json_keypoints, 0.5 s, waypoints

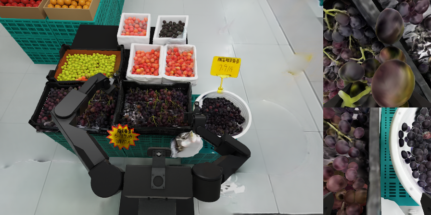R 444 -226 136, 56 0 -83, 0 -100 -1, 99. L 581 340 198, 14 -4 -99, -59 -81 -5, 55. Camera -103 1 1181, 51 -1 -86, 2 -100 2
{"right": {"points": [376.8, -226.3, 235.9, 443.8, -166.3, 136.7, 443.6, -285.2, 135.9]}, "left": {"points": [563.2, 344.8, 316.4, 558.5, 309.8, 195.8, 602.6, 370.0, 199.7]}}

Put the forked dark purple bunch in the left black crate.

{"right": {"points": [376.8, -226.2, 235.9, 443.9, -166.2, 136.7, 443.5, -285.1, 135.8]}, "left": {"points": [577.2, 435.4, 304.6, 592.2, 395.4, 186.8, 628.9, 457.3, 192.6]}}
